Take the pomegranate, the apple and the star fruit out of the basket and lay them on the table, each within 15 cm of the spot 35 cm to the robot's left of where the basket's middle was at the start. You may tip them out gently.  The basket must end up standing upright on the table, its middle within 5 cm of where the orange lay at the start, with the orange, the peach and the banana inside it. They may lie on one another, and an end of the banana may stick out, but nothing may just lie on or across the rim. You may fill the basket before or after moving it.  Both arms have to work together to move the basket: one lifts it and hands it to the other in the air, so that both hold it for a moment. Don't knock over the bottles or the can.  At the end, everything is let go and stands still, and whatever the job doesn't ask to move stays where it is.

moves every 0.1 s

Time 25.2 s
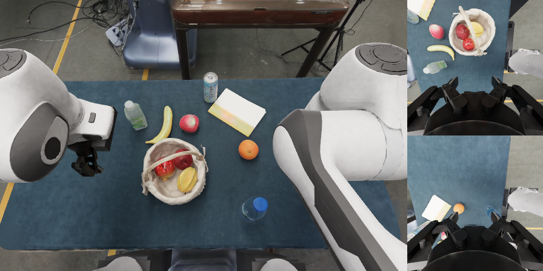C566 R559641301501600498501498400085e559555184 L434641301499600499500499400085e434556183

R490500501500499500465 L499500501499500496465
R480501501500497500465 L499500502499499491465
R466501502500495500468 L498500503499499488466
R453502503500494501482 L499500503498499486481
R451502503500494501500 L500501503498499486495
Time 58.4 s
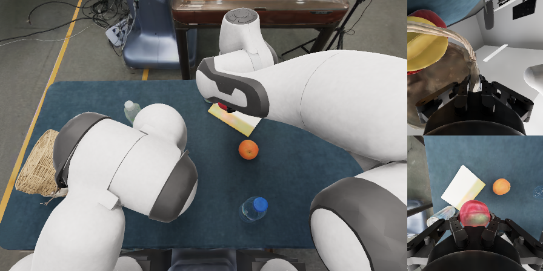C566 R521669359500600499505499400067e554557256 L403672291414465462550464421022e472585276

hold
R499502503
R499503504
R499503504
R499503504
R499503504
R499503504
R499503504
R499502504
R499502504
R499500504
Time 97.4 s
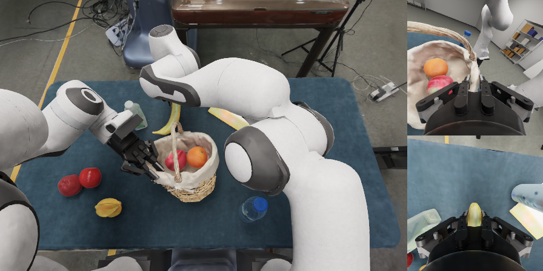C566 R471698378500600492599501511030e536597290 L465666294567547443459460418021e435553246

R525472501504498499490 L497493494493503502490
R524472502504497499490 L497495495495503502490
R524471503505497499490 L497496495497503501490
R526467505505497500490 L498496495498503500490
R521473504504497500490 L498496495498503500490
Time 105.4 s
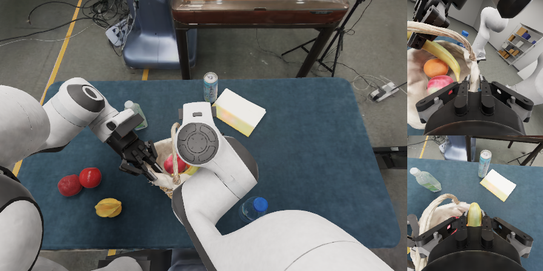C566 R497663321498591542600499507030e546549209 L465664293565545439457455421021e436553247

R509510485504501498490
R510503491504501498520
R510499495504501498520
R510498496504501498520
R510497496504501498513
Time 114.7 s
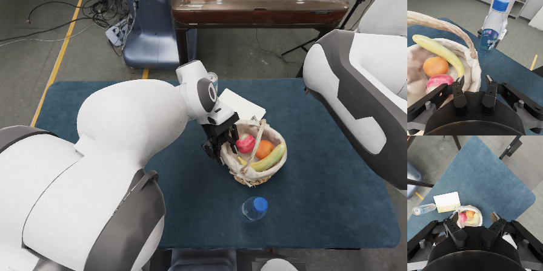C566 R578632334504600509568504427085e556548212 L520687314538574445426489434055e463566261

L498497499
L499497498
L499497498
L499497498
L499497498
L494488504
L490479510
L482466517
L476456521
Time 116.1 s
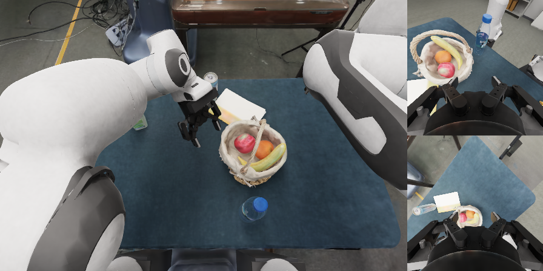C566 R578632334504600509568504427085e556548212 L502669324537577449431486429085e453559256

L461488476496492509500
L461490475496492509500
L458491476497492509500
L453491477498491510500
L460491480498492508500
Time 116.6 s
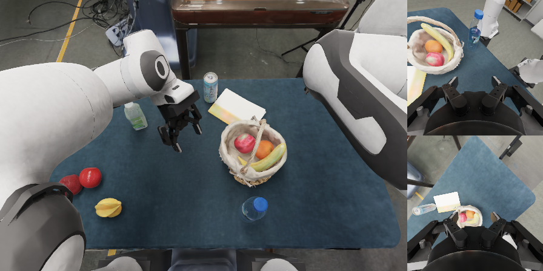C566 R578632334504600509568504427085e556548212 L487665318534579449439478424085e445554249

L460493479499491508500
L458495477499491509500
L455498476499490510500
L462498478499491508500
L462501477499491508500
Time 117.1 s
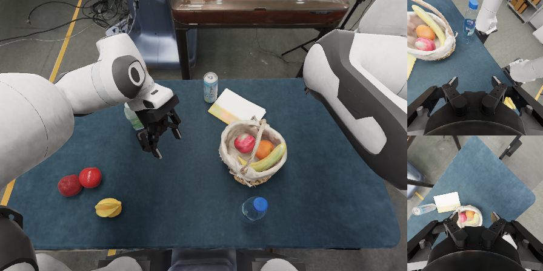C566 R578632334504600509568504426085e556548212 L472664313531582451448472420085e438551241

L460503476499491509500
L457505474500491510500
L464505477500492508500
L464506475500491507500
L463508474500491508500
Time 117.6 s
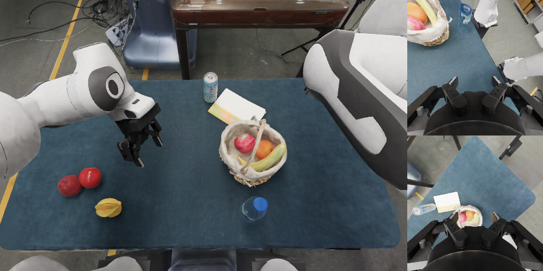C566 R578632334504600509568504426085e556548212 L459665308527584453456467416085e433549235

L459510472500491509500
L467508475500492507500
L466508475500492507500
L465509474500491507500
L461511473500491508500
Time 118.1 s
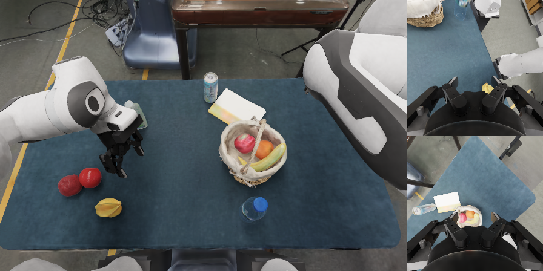C566 R578632334504600509568504426085e556548212 L444669300523586455467463413085e428549228

L468509476500492507500
L467510476500492507500
L466511475500491507500
L462512474500491508500
L468510477500492506500
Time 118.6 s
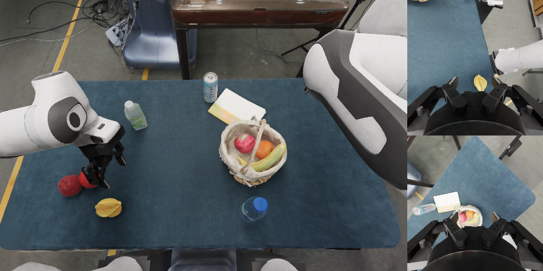C566 R578632334504600509568504426085e556548212 L430674293519588455478460411085e425548224

L470514477500492506500
L471518477501492507500
L472521478501492507500
L480518481500494505500
L485517483500494504500
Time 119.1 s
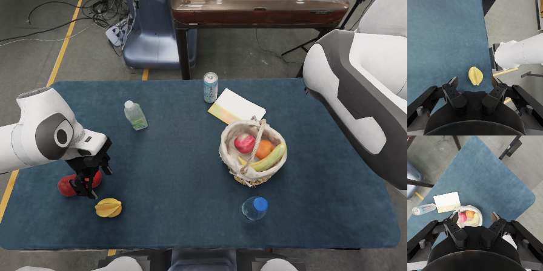C566 R578632334504600509568504426085e556548212 L419680287517589457486459410085e423548221

L488516486500495504500
L488517488500496504500
L489516489499496504500
L490515490499497504500
L491513491498497504500
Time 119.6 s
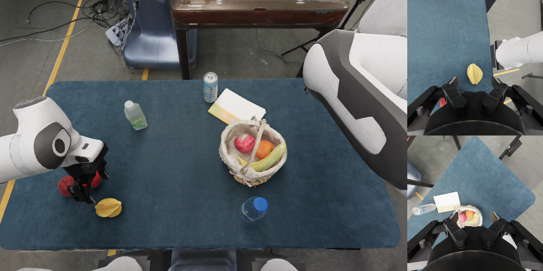C566 R578632334504600509568504426085e556548212 L416684285516590459490460409085e423548221

L491513492498497504500
L491514492498497504500
L490515493498497504500
L490516492498497504500
L491514493497498503500
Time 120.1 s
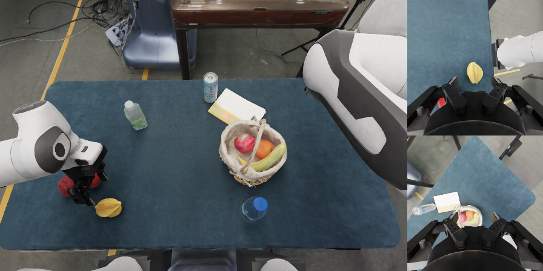C566 R578632334504600509568504426085e556548212 L415686284516590460492460409085e423548222

L493512493497498503500
L494509494497499503500
L495508495498499503500
L495507496498499503500
L495507496498499503500
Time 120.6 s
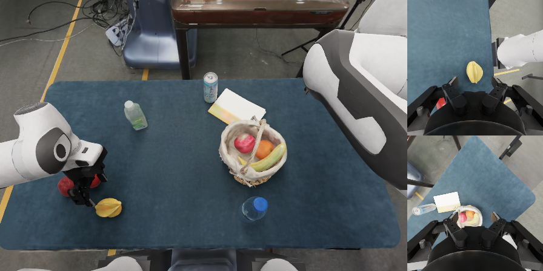C566 R578632334504600509568504426085e556548212 L414687283515590459492460409085e423549223

L496507496498499502500
L497505497
L499503498
hold
L502499501
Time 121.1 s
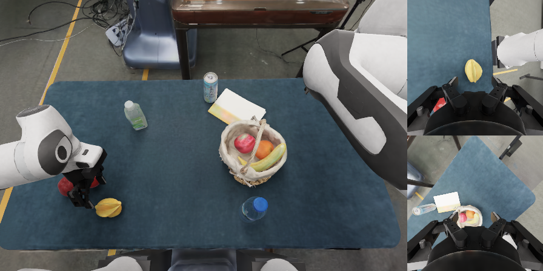C566 R578632334504600509568504426085e556548212 L413689282514589457494458410085e424549225

L502499502
L502499501
L501499501
hold
hold
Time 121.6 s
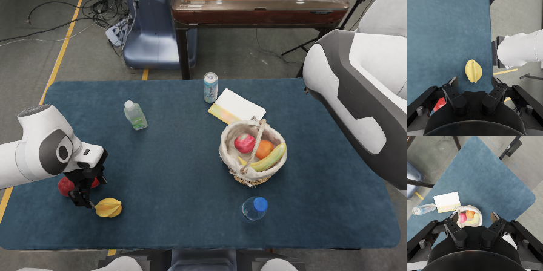C566 R578632334504600509568504426085e556548212 L413689282514589457494458410085e423549225

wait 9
L499505498504498495500
L497511496507496491500
L496518490511494485500
L498524484514493480500
L500528480515493479500
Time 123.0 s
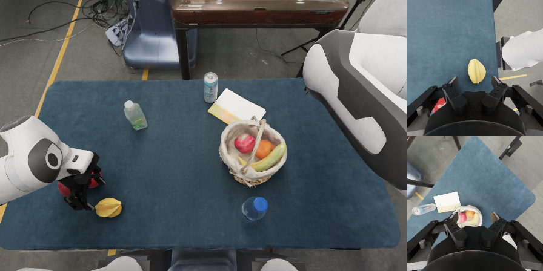C566 R578632334504600509568504426085e556548212 L411692282524591466494466406085e422549224

L501531479515493480500
L505532482511495486500
L507534485506498492500
L509535488502500497500
L510536489
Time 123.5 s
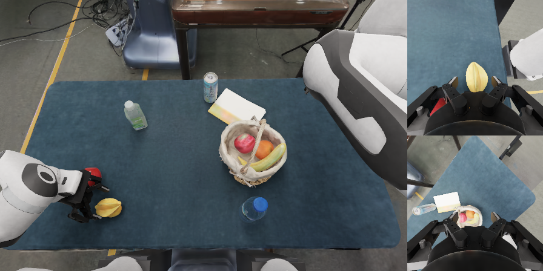C566 R578632334504600509568504426085e556548212 L414702277544588484497483401085e421549229

L507532490498503502500
L504527490497503502500
L501519493498502502500
L499512496
L498508498500501500460
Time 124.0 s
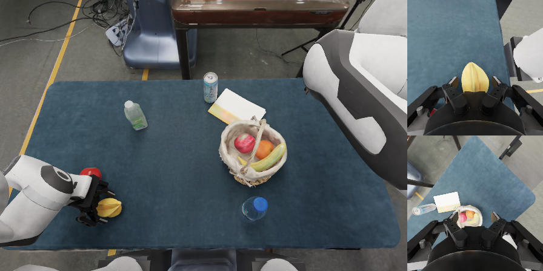C566 R578632334504600509568504426085e556548212 L416709274542589481496481402084e425551240

L498505500500501500460
L499505500500501500460
L498505500500501500460
L498505500500501500460
L497505499499501500460
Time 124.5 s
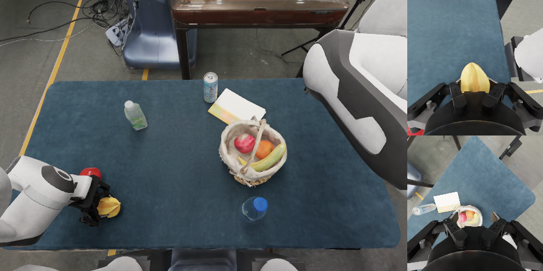C566 R578632334504600509568504426085e556548212 L417710274543589482496482402050e426551241

L497503499499501501460
L498502500499500500460
L499500500500500500460
hold
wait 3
L499492500500506500490
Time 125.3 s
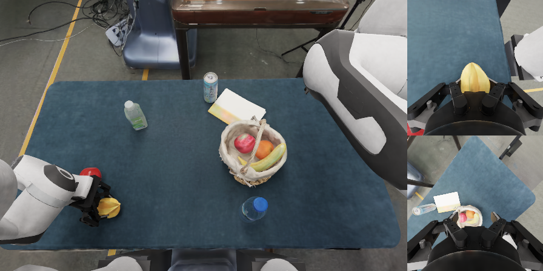C566 R578632334504600509568504426085e556548212 L416710274542589480494481402049e426552243

L499485500500512500490
L498477500500519500490
L501471501501521498490
L502470503502522497490
L501472504502523496490
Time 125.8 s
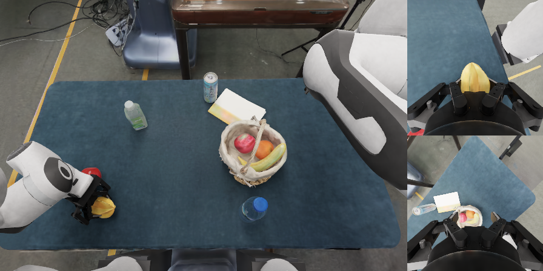C566 R578632334504600509568504426085e556548212 L412706274533589468468479408049e425551240

L497479503502523497490
L493485502501525497490
L489490501501527497490
L487492500500528498490
L484494500499528499490
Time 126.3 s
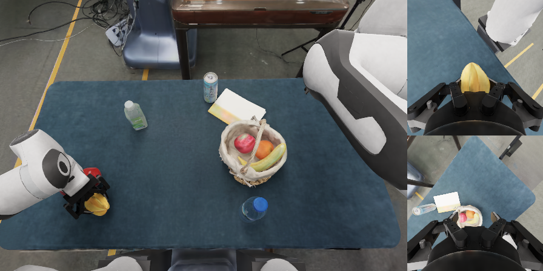C566 R578632334504600509568504426085e556548212 L408703275523589461439482422049e425550238

L482496499498528500490
L482501499498528500490
L482505499498528501490
L485513498498525501490
L488519499498522502490
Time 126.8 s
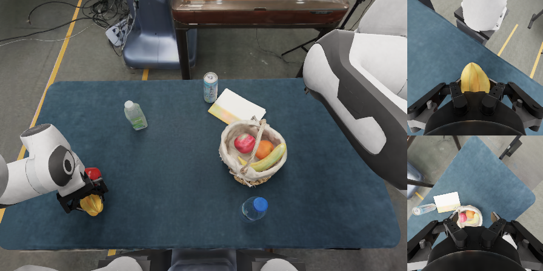C566 R578632334504600509568504426085e556548212 L403704276511589456417484446049e427551242

L491521499499517503490
L493519499498513503490
L496512500499508503536
L497506501500505502536
L499501503501502501536
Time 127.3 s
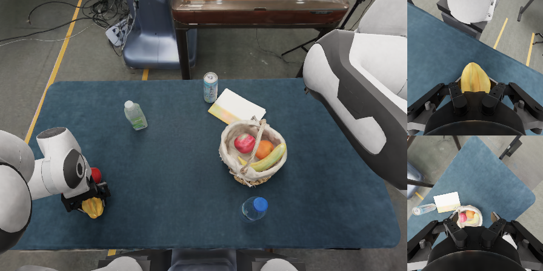C566 R578632334504600509568504426085e556548212 L401710274504588453412481457062e430554251

L500498503501501500529
L501498503501501500517
L501498503501501500506
L501498502
L501498502
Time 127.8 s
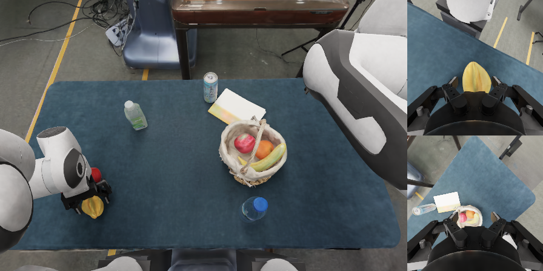C566 R578632334504600509568504426085e556548212 L401710275503588453411481458085e430554251

L501498501
hold
hold
hold
hold
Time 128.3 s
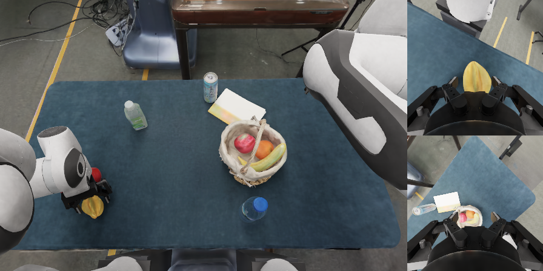C566 R578632334504600509568504426085e556548212 L401710275503588453411481458085e431554251

L501490501
L501481503
L502466507
L505454509
L506443512501497499500
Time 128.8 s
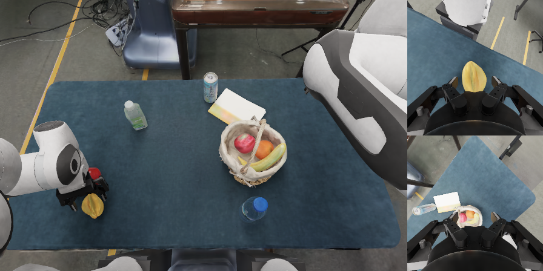C566 R578632334504600509568504426085e556548212 L400703277501588453410480461085e428552243

L507438513501497499500
L506433515501497500500
L504430516501497500500
L502432516
L501436515
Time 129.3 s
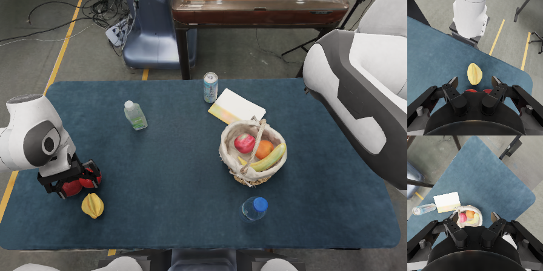C566 R578632334504600509568504426085e556548212 L401681284504589454410483460085e421549223

L500447512
L499456508499498503500
L498472503499498503500
L498484499498498503500
L498492496498498503500
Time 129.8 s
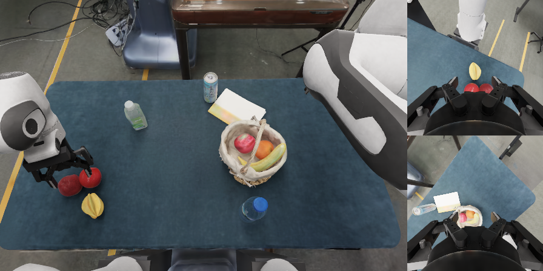C566 R578632334504600509568504426085e556548212 L402669289504589455410484459085e419549217

L498494494498498502500
L499495494498498502500
L498495494498498502500
L498495496499498502500
L498496498
